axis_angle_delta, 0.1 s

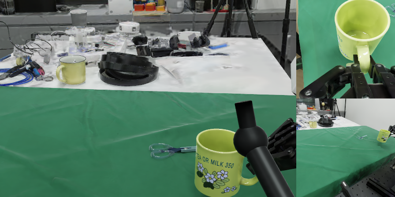R 341 -361 102, 18 68 -71, 96 -27 -1, 18. Camera -217 -205 464, 92 5 -40, 6 -100 0

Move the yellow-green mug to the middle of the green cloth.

position: 1.5 1.9 0.9; rotation: -0.95 0.20 0.25 4.8; gripper: 0.0
